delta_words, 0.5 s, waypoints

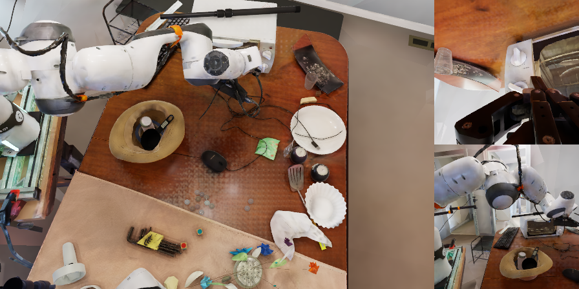R 130 894 751, 39 73 57, -83 0 56, 0. Camera 1078, 0 90 43, 100 0 0

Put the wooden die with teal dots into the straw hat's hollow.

R left 43 down 5 near 82 tipnear 1 ccw 2 tipleft 1
